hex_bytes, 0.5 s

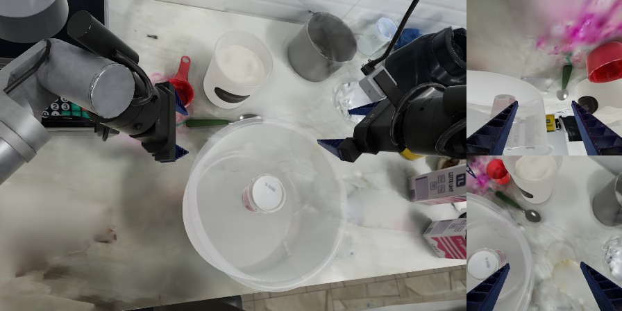R 389 510 245, -29 89 36, 73 -4 68, 103. L 108 625 238, 57 82 10, -7 -7 100, 79. Camera 708, 31 91 29, 95 -32 0

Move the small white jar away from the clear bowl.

7CC47A7C795053250C0009034C769282B67480C006
